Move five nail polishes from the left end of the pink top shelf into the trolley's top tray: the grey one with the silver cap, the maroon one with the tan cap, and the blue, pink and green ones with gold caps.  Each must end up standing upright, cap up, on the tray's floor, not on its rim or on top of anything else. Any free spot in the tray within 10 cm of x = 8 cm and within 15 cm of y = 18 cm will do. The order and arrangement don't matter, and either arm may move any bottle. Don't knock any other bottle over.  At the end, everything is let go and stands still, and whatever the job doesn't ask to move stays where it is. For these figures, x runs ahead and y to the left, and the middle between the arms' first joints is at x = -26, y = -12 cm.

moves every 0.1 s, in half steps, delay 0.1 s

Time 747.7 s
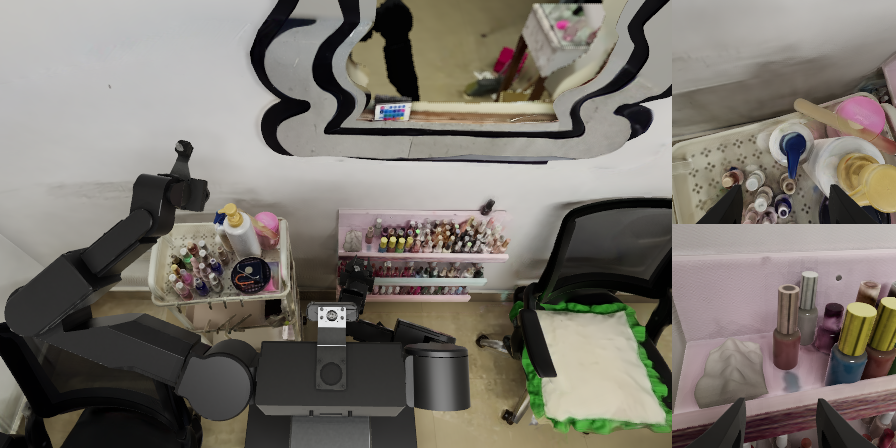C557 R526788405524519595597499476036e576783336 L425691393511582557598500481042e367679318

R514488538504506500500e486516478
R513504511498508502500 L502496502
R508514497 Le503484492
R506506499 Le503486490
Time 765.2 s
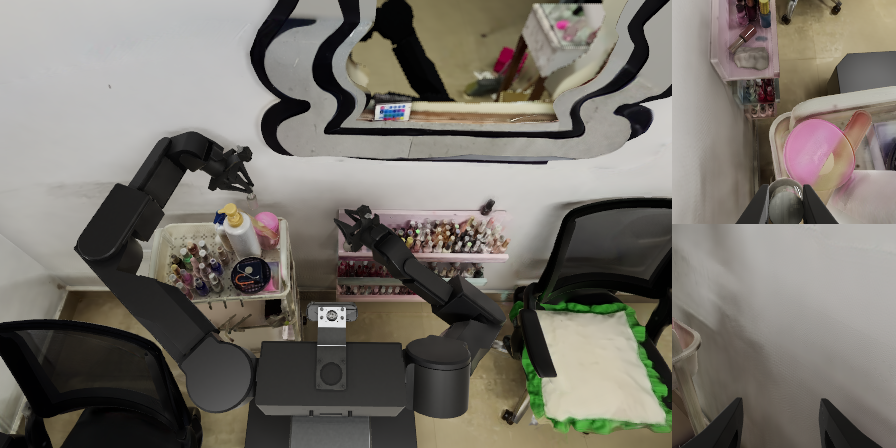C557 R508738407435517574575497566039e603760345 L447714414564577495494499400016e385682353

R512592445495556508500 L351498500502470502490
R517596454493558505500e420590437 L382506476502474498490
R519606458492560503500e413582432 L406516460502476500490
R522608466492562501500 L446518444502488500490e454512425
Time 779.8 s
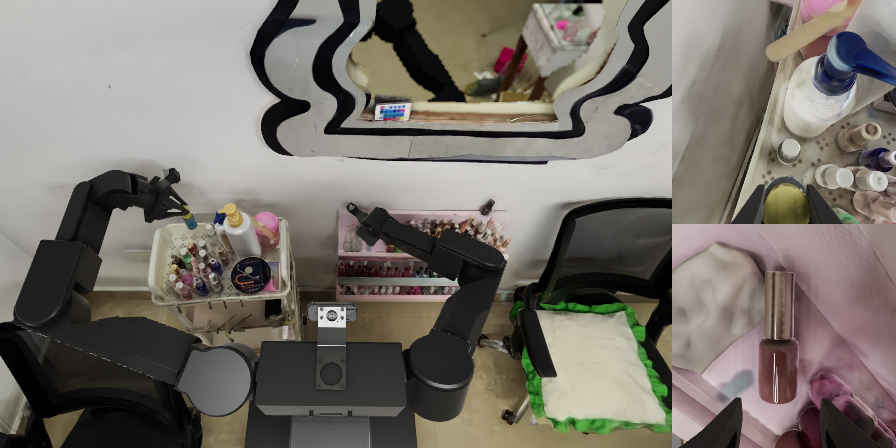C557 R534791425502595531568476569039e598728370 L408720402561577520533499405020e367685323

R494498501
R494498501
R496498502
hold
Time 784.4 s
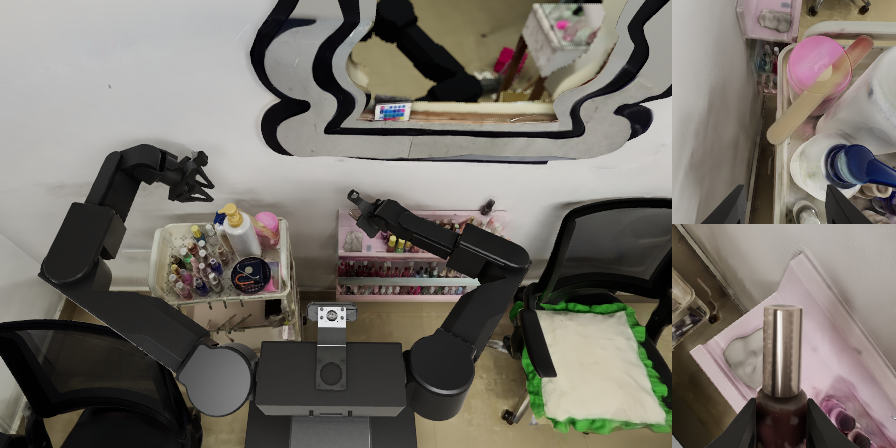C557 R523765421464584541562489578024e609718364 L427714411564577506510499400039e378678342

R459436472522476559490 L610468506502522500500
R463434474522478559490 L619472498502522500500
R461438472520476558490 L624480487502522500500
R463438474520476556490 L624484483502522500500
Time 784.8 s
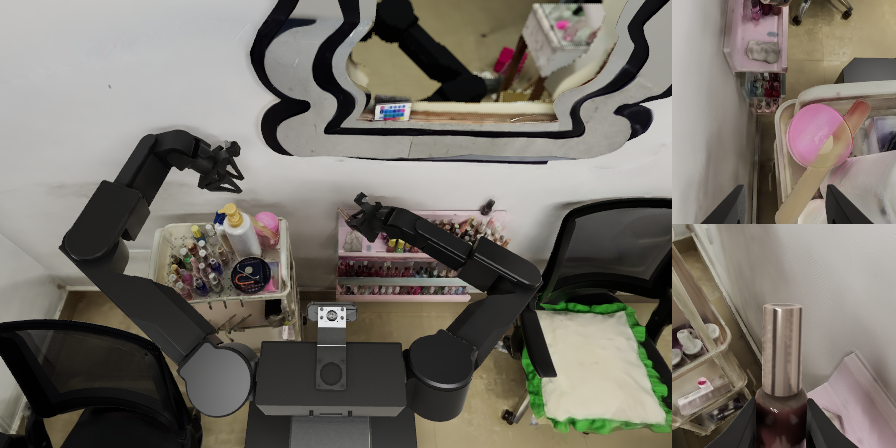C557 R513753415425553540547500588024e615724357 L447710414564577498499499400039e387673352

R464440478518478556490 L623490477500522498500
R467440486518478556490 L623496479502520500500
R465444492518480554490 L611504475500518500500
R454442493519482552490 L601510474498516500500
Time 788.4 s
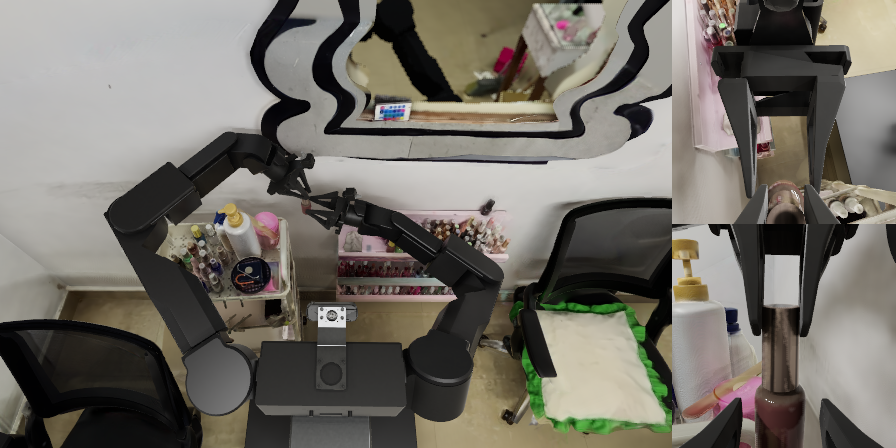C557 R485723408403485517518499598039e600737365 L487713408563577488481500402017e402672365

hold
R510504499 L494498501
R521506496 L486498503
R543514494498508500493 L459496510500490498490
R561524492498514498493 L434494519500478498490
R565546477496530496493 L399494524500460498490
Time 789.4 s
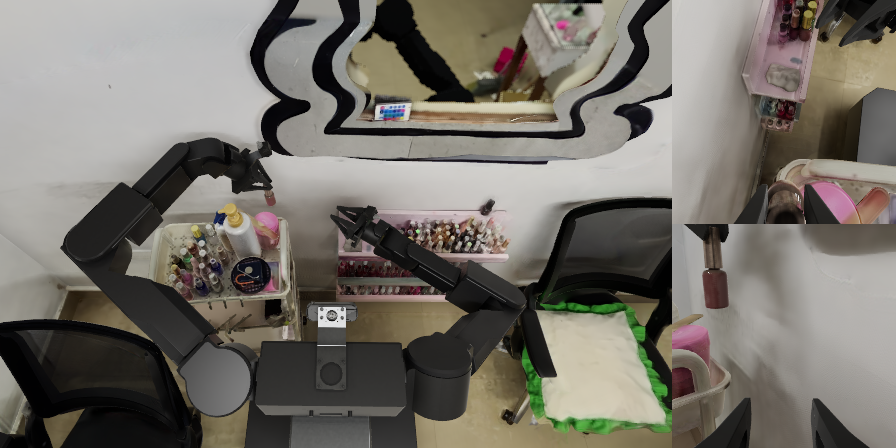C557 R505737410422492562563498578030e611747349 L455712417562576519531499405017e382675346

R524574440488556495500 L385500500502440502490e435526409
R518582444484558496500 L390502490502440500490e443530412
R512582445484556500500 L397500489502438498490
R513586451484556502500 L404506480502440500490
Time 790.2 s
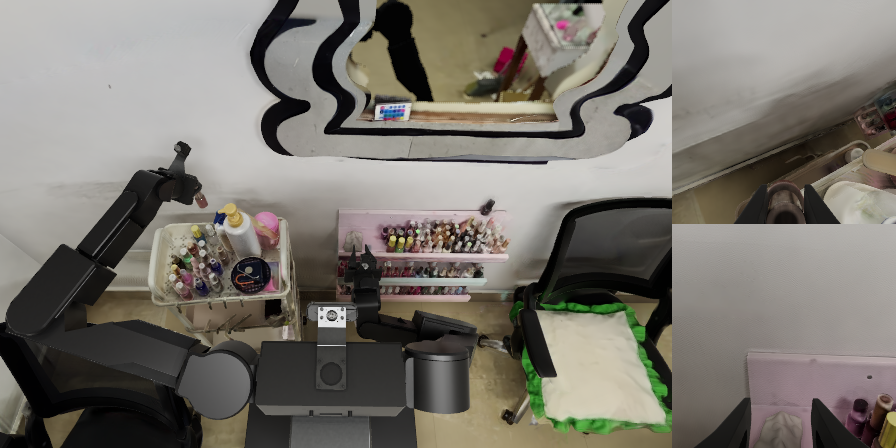C557 R522761397500505600600501500030e587777337 L412714415521577560595499468017e366683318

R542608478482572502500e372602356 L456508443502442502490
R544616483479574504500 L464510442502446502490
R539612494484572502500 L463510446502448502490
R538590522488562499500 L474512457502460502490
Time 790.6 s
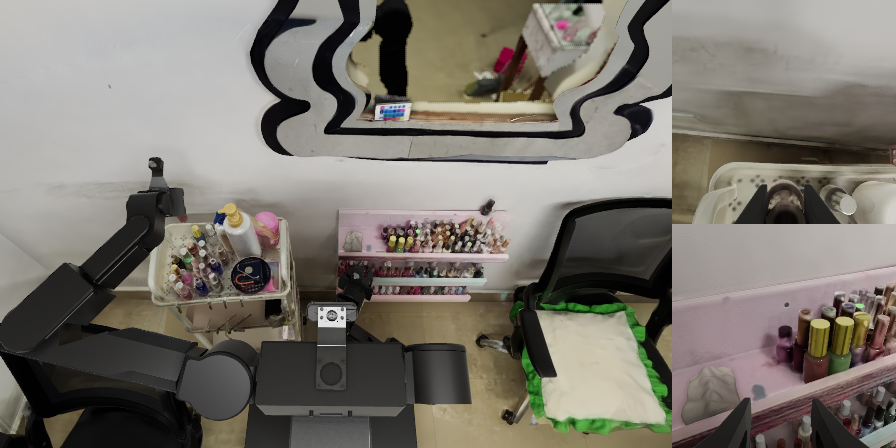C557 R529779393546514588588503453030e563792318 L399717405491577563599499514017e364685312

R532576538488552497500 L481512468502472502490
R533538550494538495500e440490538 L492510481500486502490
R534508560496526496500e459484546 L499508490500496502490
R527494549498516500500 L500502496
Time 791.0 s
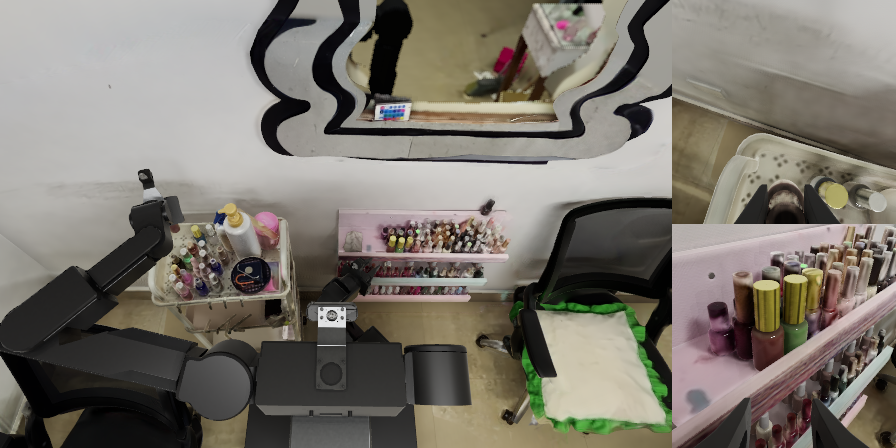C557 R537789401572518567568501427030e548792321 L395720400479577560595500533017e364685312

R525488545498510498500
R521488534
R514492524
R505498511e490502495
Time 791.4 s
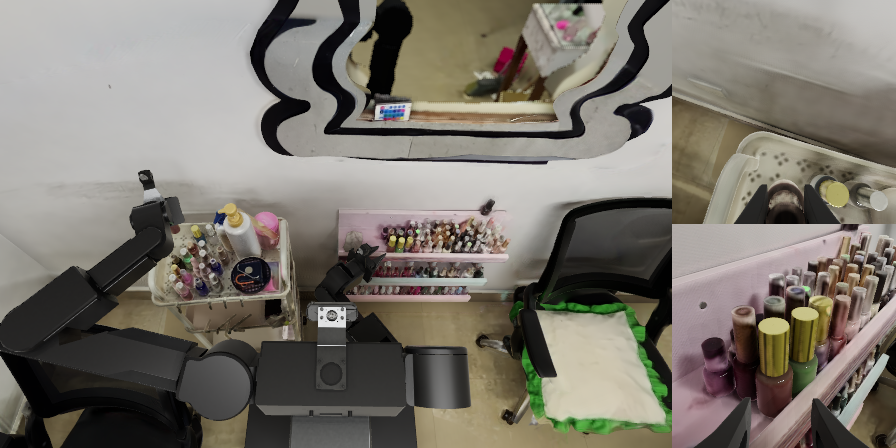C557 R541787409576517563564501423030e546790328 L395720400479577560594500533017e364685312

R504500504e489504491
R499506494
R495506493
R497506494
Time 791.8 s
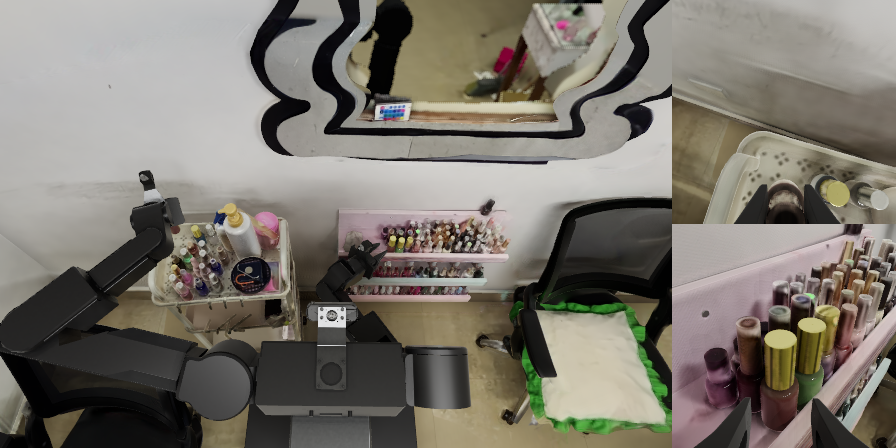C557 R542786411576517563564500423030e545790328 L395720399479577560595500533017e364685312

R497506494
R497506494
R496504496
hold
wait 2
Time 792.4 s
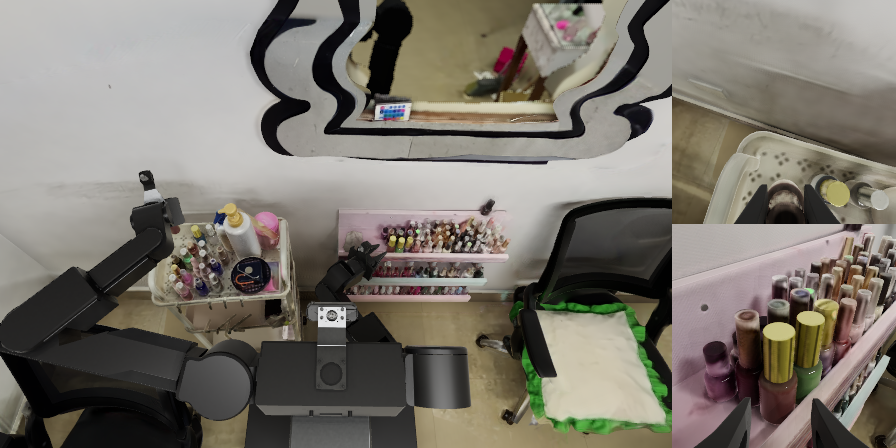C557 R542787410576518563564500423030e546790328 L395720399479577560595500533017e364685312

hold
R509502507500498498500 L497504506
R519506514 L495510514
R535508528 L492540517
R548502541503500494500e535488532 L490568519
R546496545503500492500e522490524 L491598509492496497490
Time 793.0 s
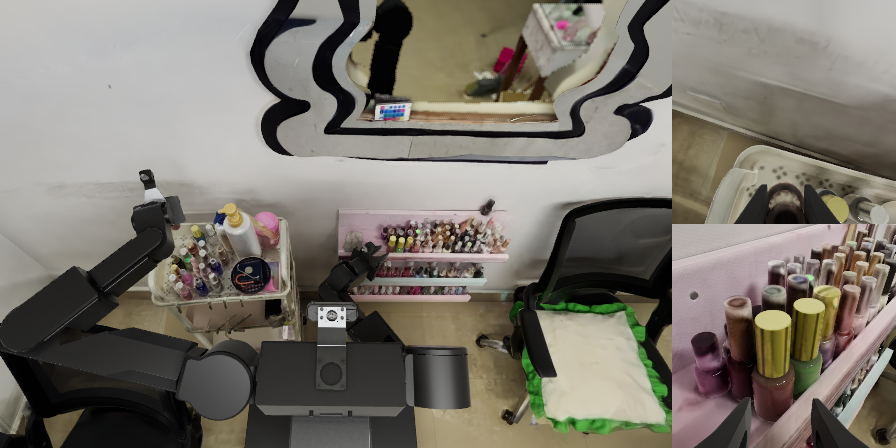C557 R547789413575517564565499424030e549789330 L395724402479574563595500531017e364686313

R537506530 L492604503494496497490
R522506520 L494588499494498497490
R512498515500502498500 L496572498492498497490
R507496511500500500500e477506486 L496542500
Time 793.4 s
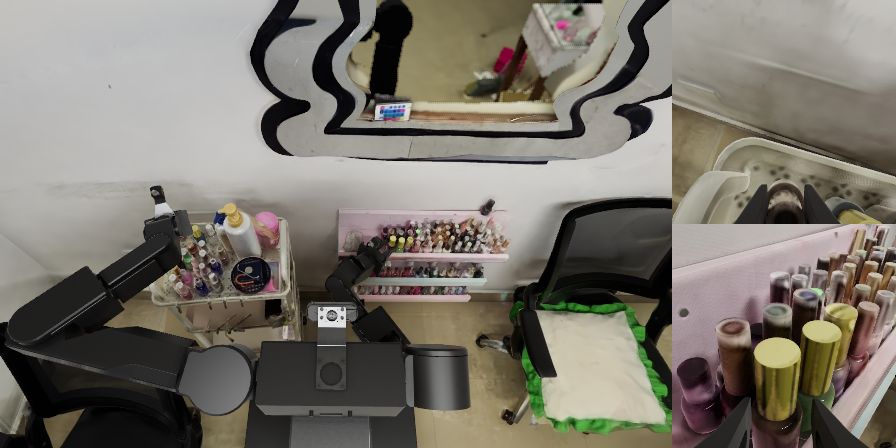C557 R550791416576519563564499423030e550789331 L394740403479575562595500532017e364689315

R505490509e470508479 L496526502
R505502494501504506500 L496514504
R500504496 L496512504
L498510502
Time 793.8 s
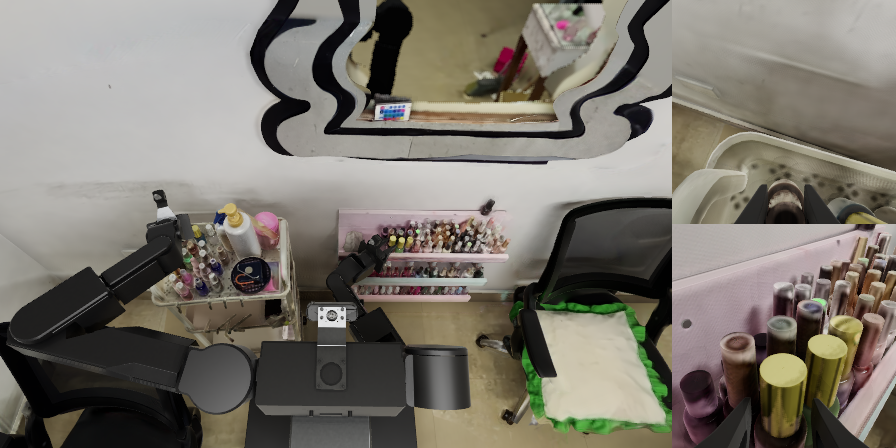C557 R550790418575518563564500424030e548789330 L394742403479576562595500532017e364690316

R504498502 L498510504
R504498502 L498510502
R504498500 L498510502
L498506502
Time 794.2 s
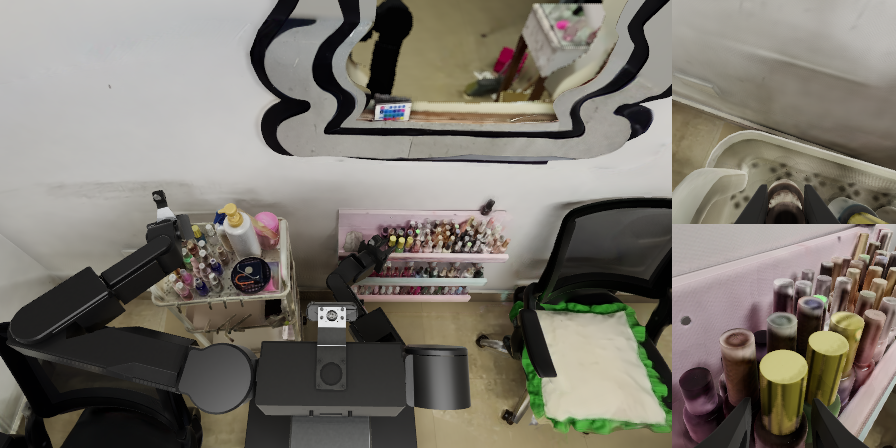C557 R550790418575518563564500424030e548789330 L394743403479576561594500533017e364690316

hold
hold
hold
hold
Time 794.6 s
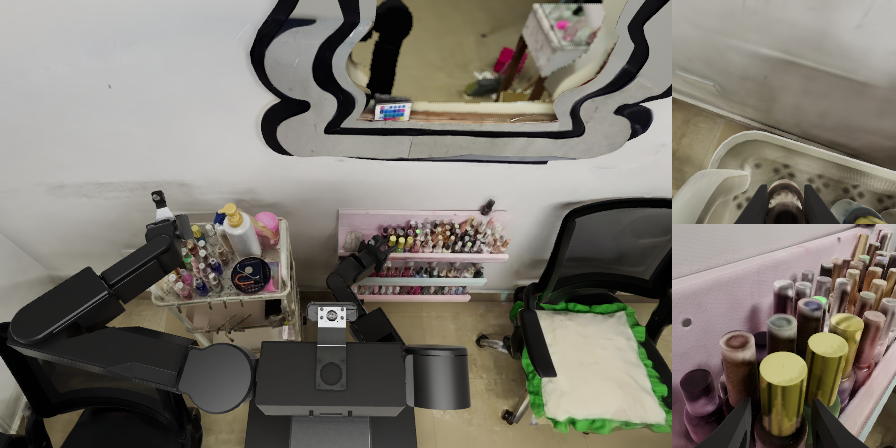C557 R550790418575518563565500424030e548789330 L393743403478576561594500533017e364690316

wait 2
R504500502
R506500505
R508500505
R508500505e489502493
R506498505e487502493
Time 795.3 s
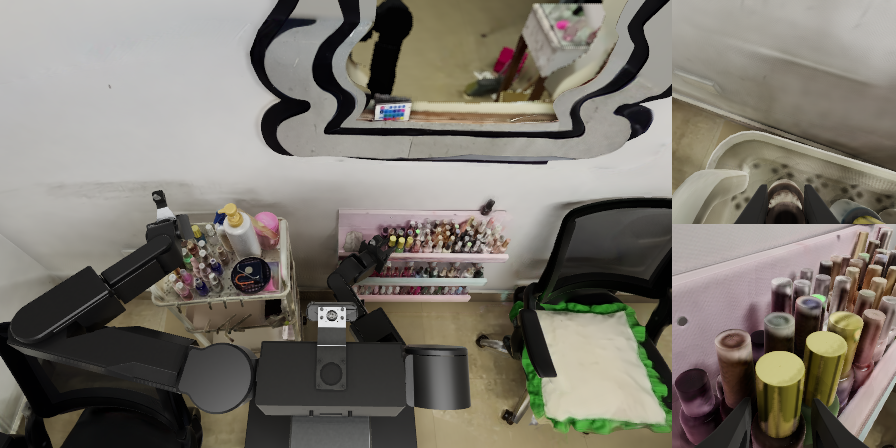C557 R551790419575517564565499424030e548789329 L394743403479577561594500533017e364690316

R504502496
R494504495
R496504496
R496504496
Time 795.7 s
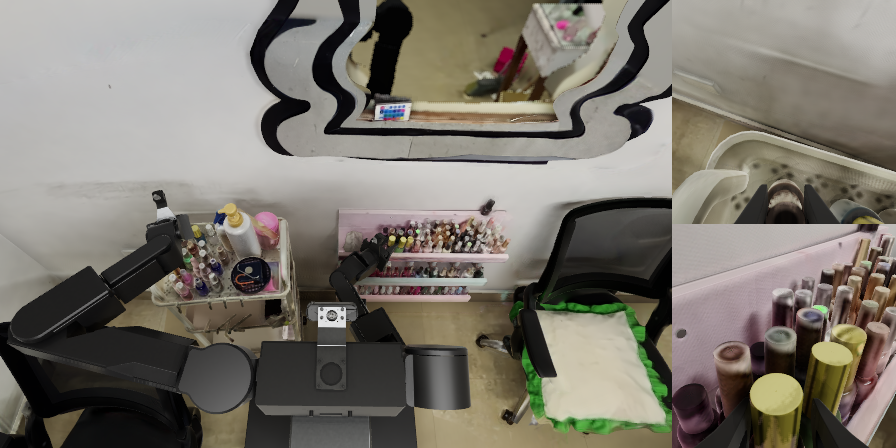C557 R552789419575517564565500424030e548790329 L394743403479577561594500533017e364690316

R496504496
R498502498
hold
hold
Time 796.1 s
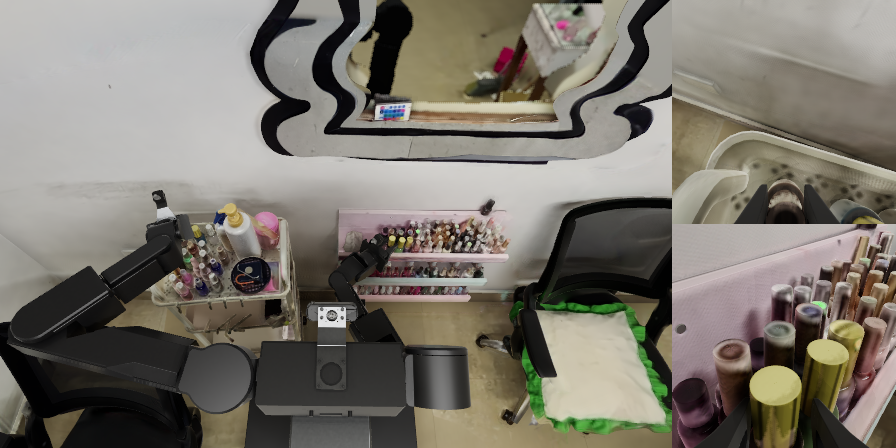C557 R552790419575518564565500424030e547790329 L394743403479577561594500533017e364690316

hold
R500500500500500500477 L500500500500500500514
R500500500500500500477 L500500500500500500509
R500500500500500500488 L500500500500500500507
R500500500500500500489
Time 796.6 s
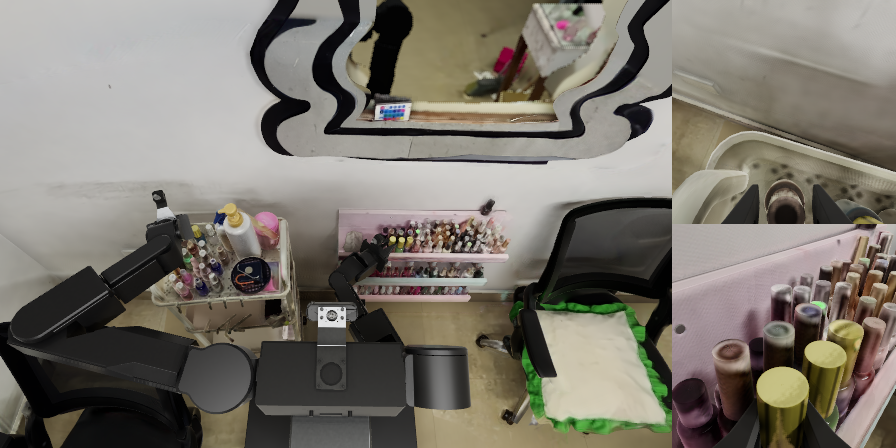C557 R552790418575518563564500424019e547790329 L394743403479576561594500533026e364690316

R498500500500500500489
hold
R498496500 L500494500
R500492500 L500488500
R500470500 L500460504
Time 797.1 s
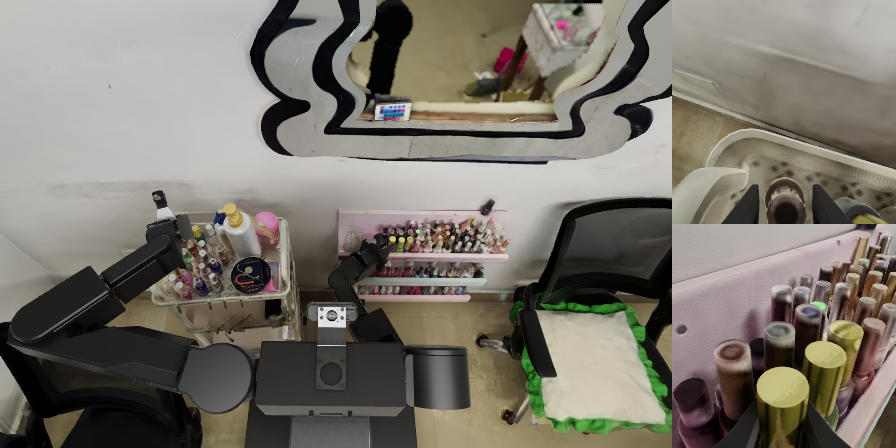C557 R552790418575518563564500423019e547790329 L394744403479577560594500533026e364690316

R500450502 L500438504
R498416502504490502490 L508410515508512503500
R500392502504480502490 L517408514506520503500
R496374496508464505490 L528418519508534501504
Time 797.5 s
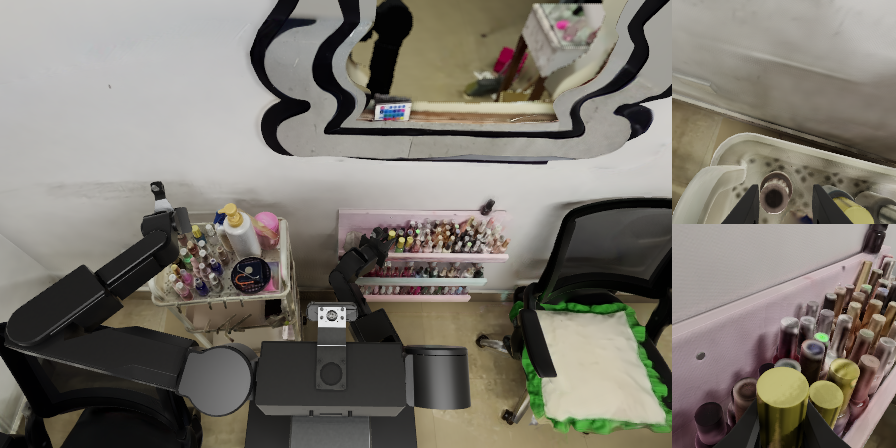C557 R549777419570520569571497429019e550790328 L397731403484578560597500525026e364687314

R494372495508452503490e605492513 L540432524506548501500
R477384488510442501490e628482524 L540446522504554498508
R448390493513434495490 L539442526506556497506
R424398492512432501490 L539450526504556496507
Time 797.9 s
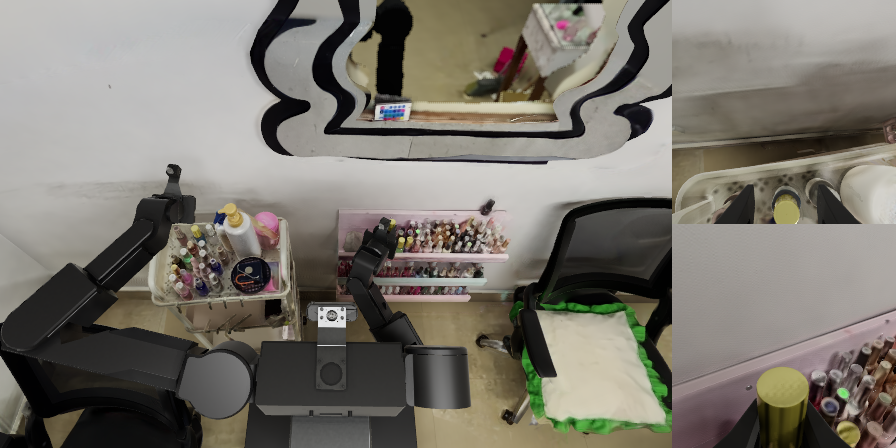C557 R546762418544522587589497455019e564789328 L409723407508578562599501486032e364686313

R412408491512428503490 L541450530504556498505
R421416488512430499490 L555450530504558498506
R427418486510432497490 L567452529504560498500
R423420486508432499490e577438554 L578464522504560500500
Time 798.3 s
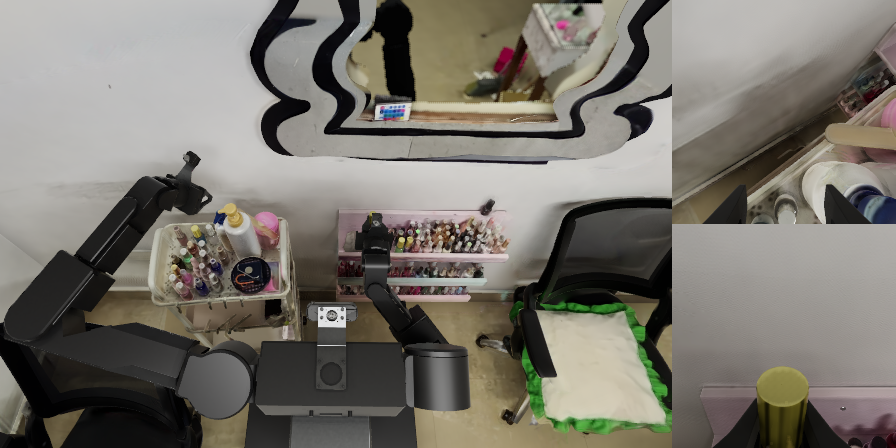C557 R528750417496522597600501504019e579783333 L422715411537577552582499443038e366683318

R425418488510434499490e570432560 L584470521502560500500
R427424488510434497490 L599484512498562500500e539488591
R427428490508434499490 L603486513500560500500e548490598
R430432493506436499490 L616490506500562498500
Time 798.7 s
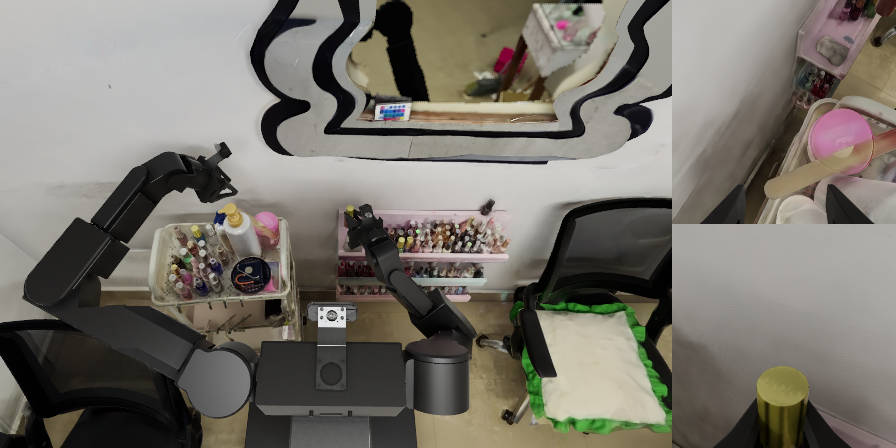C557 R510738412447519583584502554019e591772343 L442709412557577530546500411039e373678334

R439432504506440499490 L620492503500560500500
R443440510502440498490 L627498499500558500500
R440444512502440498490 L629502495500556502500
R448448519502450498490 L611508496500544500500
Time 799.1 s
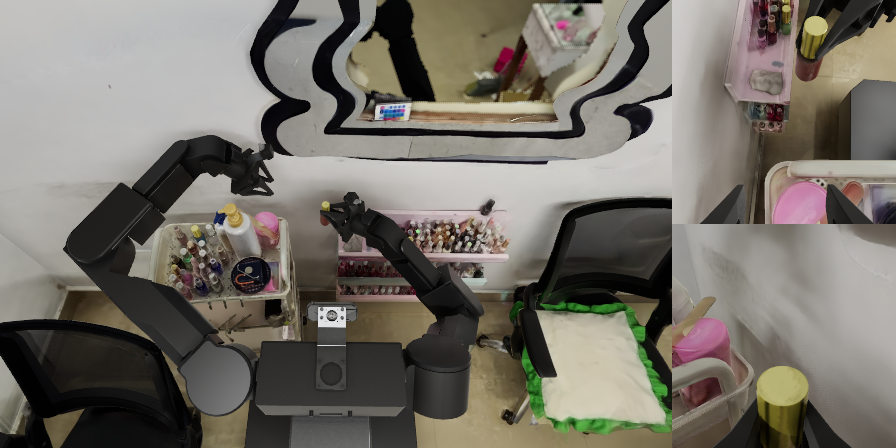C557 R493724407411517542542499591019e593758356 L470708409564576498497500400039e389676355

R448458519498456498490e479422570 L597514498500532500500e573512570
R455474511498468498490e478442552 L562518499500516500500
R472486515500482496490 L542520498500506500500
R491494511496492500490 L520514498
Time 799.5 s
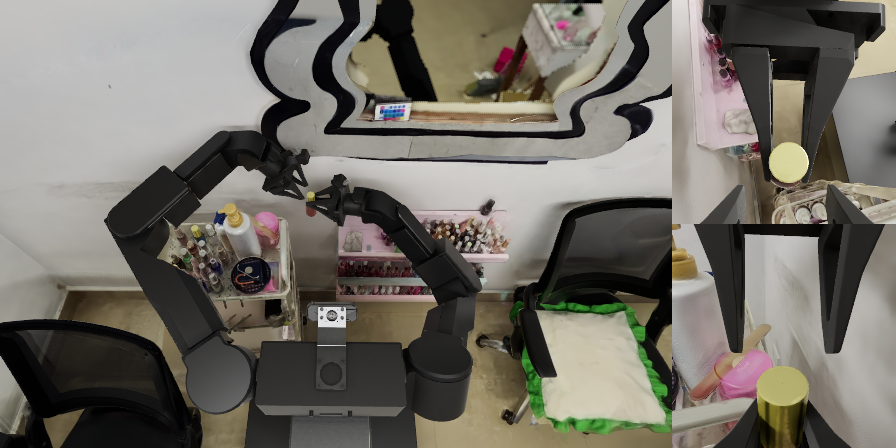C557 R485718408404517521521498598019e590748365 L485710409564576488482500402039e400677366

R495498508 L515510495
R498494502 L508508497
R498494502 L505506494
R498494502 L501506494
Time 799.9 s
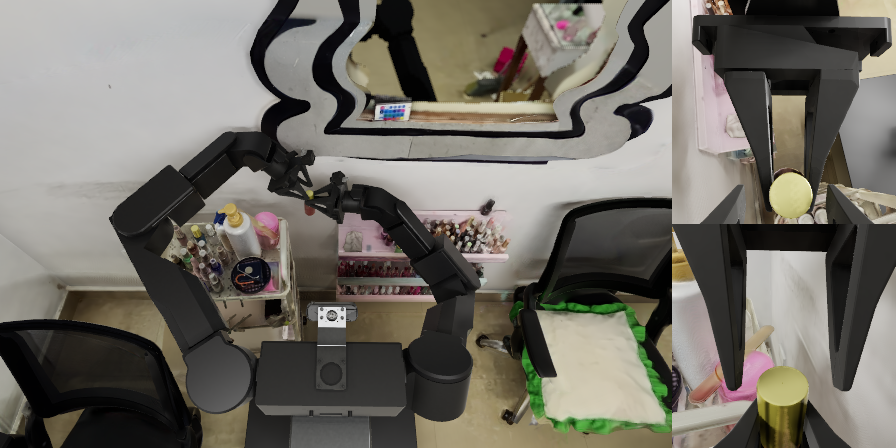C557 R484718409403517518519500598019e590747366 L487711409564576488482500402039e401678367

R498494502 L501506494
L501506494
L501506494
L501504494
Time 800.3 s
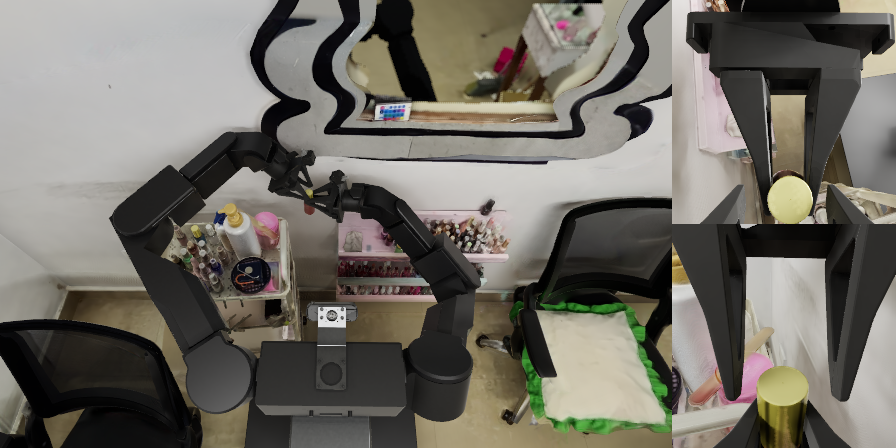C557 R484717409403517518518500598019e590746367 L487712409564576488482500402039e401678367

L498502496
hold
hold
hold
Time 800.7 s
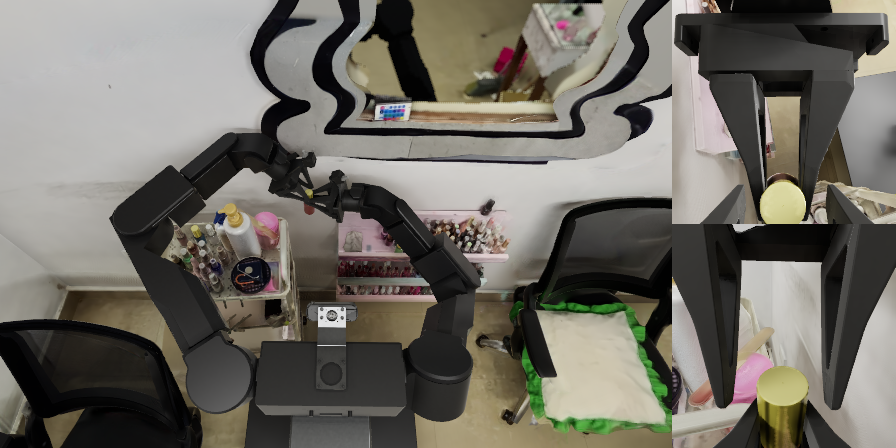C557 R484717409403517518518500598019e590746367 L488712408563576488481500402039e401678367

hold
L498500502500500500469
L500500502500500500469
L500500502500500500481
L498500502500500500490
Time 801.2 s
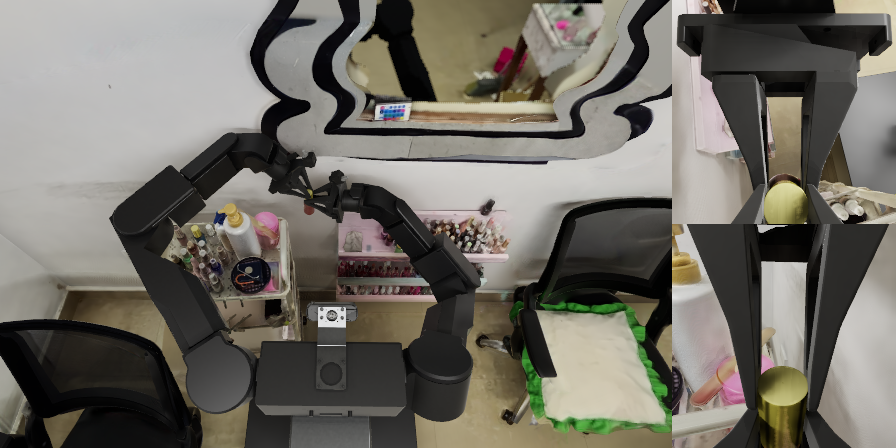C557 R484717409403517518518500598019e589746367 L488712408563576488482500402019e401678367

L498500502500500500490
L500500500500500500490
R502500500502500500514
R502500500502500500512
R502500500500500498510
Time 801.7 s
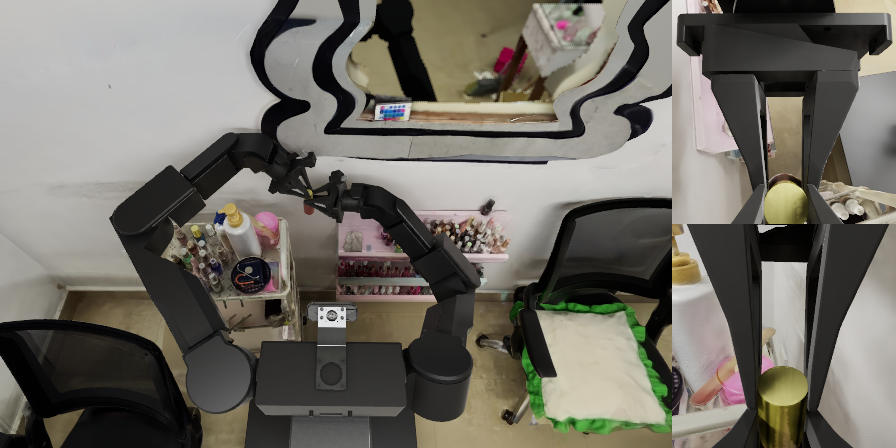C557 R484717409403517518518500598025e589746367 L488712408563576488481500402019e401678367

hold
hold
hold
R510504499 L492498501
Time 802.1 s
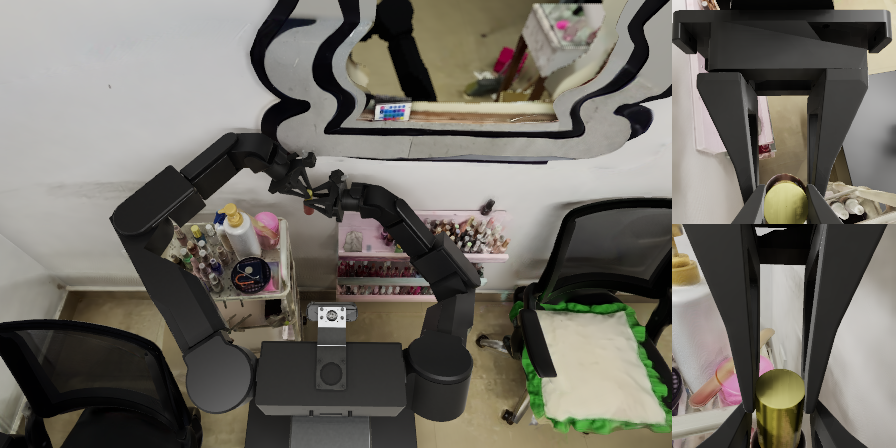C557 R484717409403518518518499598029e590745367 L487712408563577488481500402019e401678367

R518506498 L486498503
R541514492500506500500 L457496510500496500490
R562524488500512500500 L428494517500490498490
R576548482498530500500 L388490528500480498490
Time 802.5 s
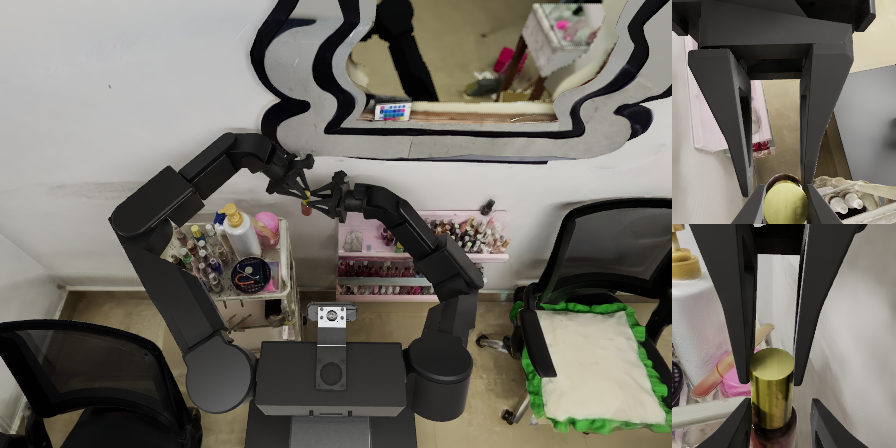C557 R489718408404518521521500598030e594748362 L482712408563577488480501402019e398678365

R575564476500542500500 L368492534500474498490
R563576452502548502500 L358494533500472498490
R558580450502558500500 L354492531500472498490
R550580443500560502500 L350492526500468498490
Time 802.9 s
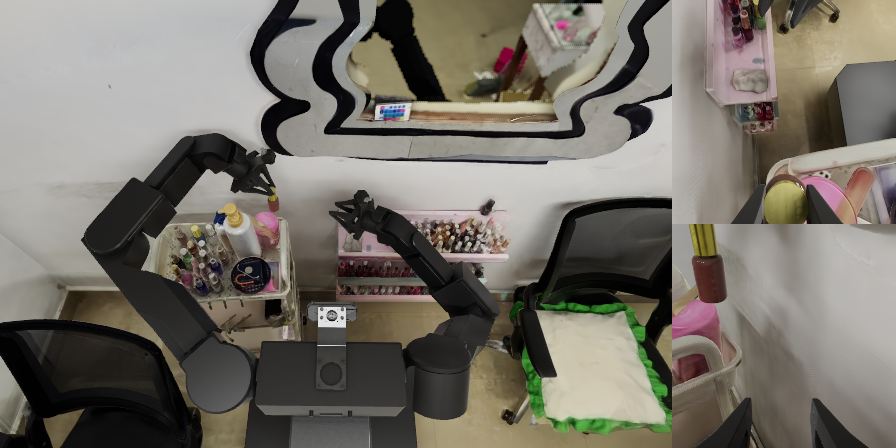C557 R503731409418519553554499584030e602758349 L460713412564577495492500400019e388680356

R546578443500560504500 L349490522502466498490
R540582444498558504500e471578409 L352492509502466498490
R532588443495556506500e453580413 L357496501502464498490
R534590447496556504500 L386498474502464498490
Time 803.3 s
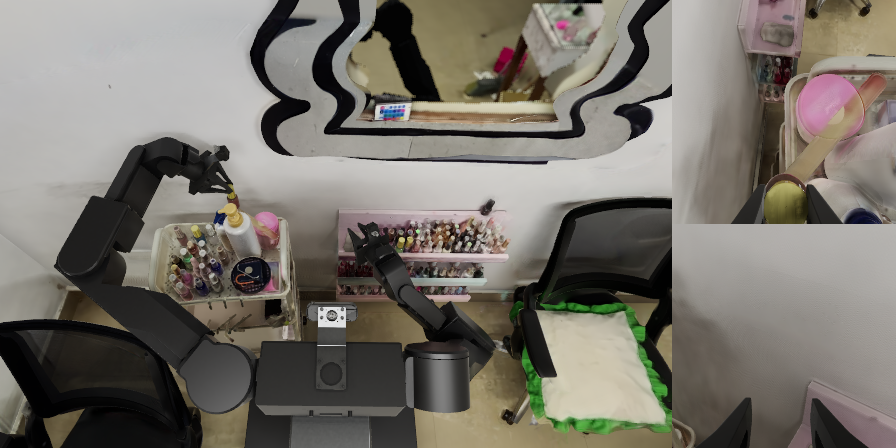C557 R517746404454516587588497547030e599774330 L433715414563577507512499401019e378682344

R537596454493558505500 L412502453502462498490
R538602460493562505500 L459506415504468498490
R544610466490564503500 L493508395504472500490
R543616470488564503500 L517504399504484500490
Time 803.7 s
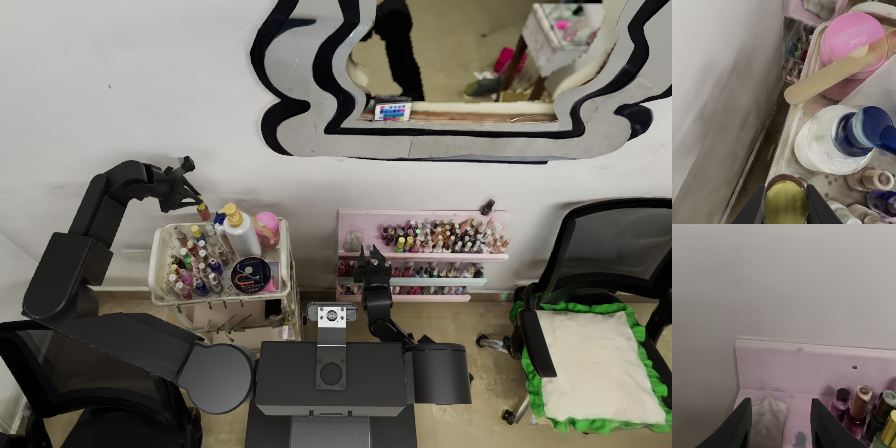C557 R529763395503514599600500497030e581789311 L416719403558577526544497410019e367687323

R549612473492566501500 L521504418506490501490
R548612487492566499500 L517504456504496500490
R543616496490566499500e399516485 L511498473
R536596522490556499500e415506525 L503494492
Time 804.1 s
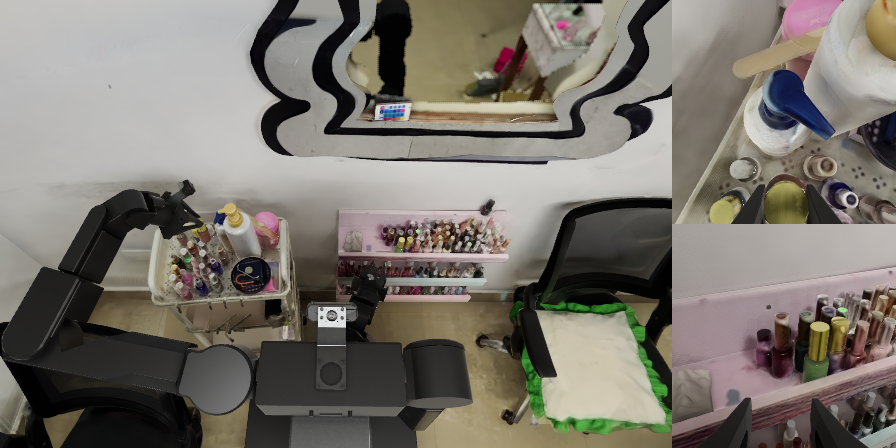C557 R538779392542515589590503457030e564795302 L418721393556577529549498413019e362690310

R530572543492544497500 L500492496
R534526560498534498500 L498492498
R530508559496522498500 L498492498
R529496549498514498500 L498492498
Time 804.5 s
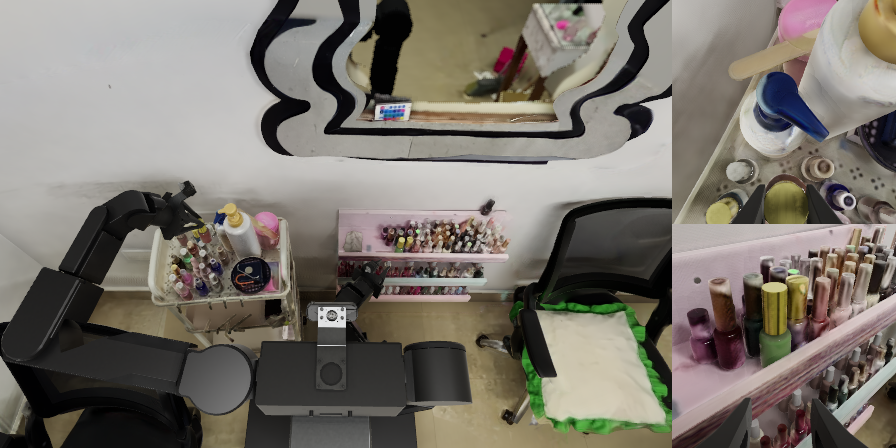C557 R544790400565517574575501433030e552795310 L419721393556577529548498412019e362690309

R530488543498510500500 L498492498
R521488532e490494523 L498492498
R516484524 L498494500
R507494511
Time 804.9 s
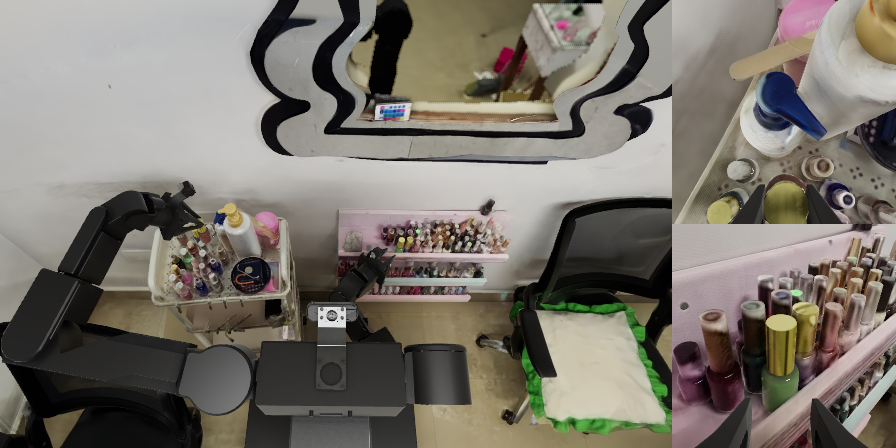C557 R549787408569518570571500430030e551794317 L419720392556577530548499412019e362690309

R506496505
R504498500
R504500498
R504500498
hold
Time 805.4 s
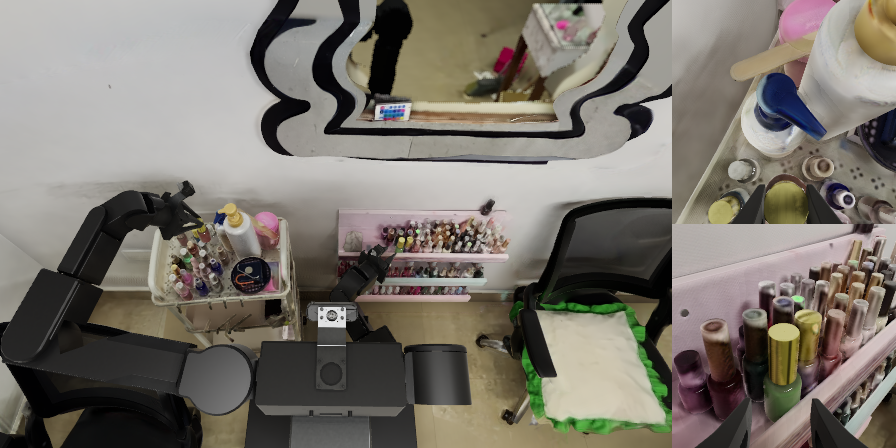C557 R549787409569518570571500429030e550793318 L419720392556577530548499412019e362690309

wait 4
R507502507 L506508503
R515504514502500498500 L510514505
R529506529 L516544504
R540506540 L522572502
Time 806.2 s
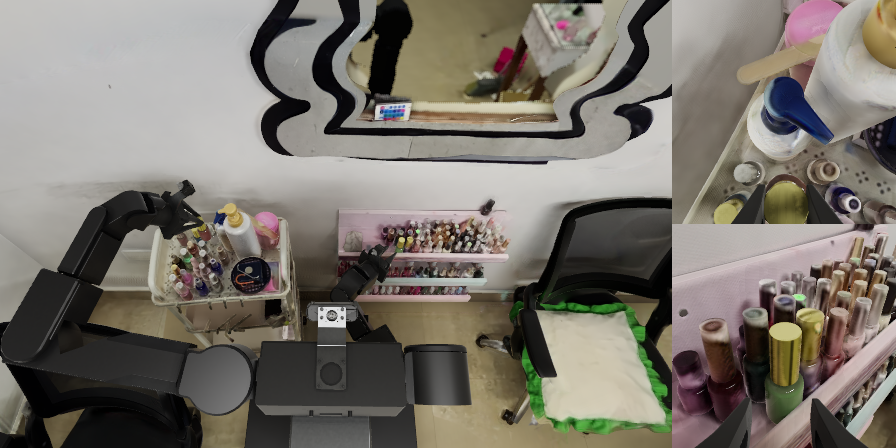C557 R550788410569518570571501429030e551793319 L419720394556576534549502413019e362690309

R540504538 L519600496492502501490
R535506530 L513612491492502501490
R522508518 L509594489490502499490
R519504512 L505576488490502499490
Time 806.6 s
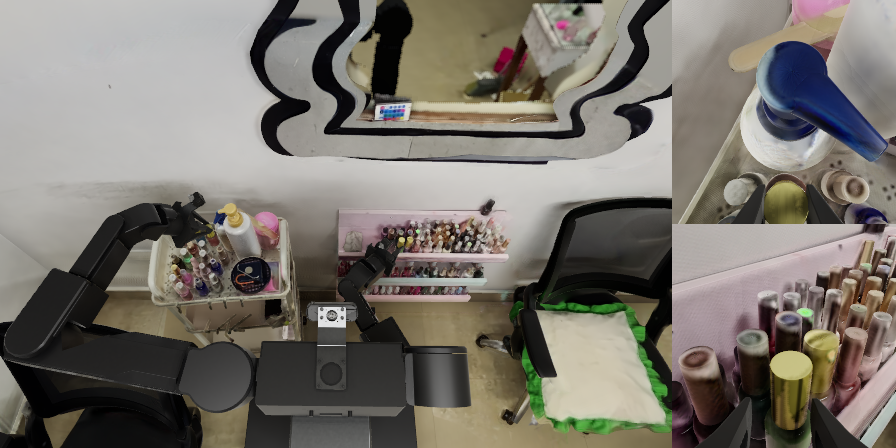C557 R556789416569517570571501429030e555792323 L421735395556575535549503413019e362692311

R513502507 L503550492
R512500505e498502498 L503536492494500499490
R510500503e496502496 L502522496
R508504499 L503518494494500499490
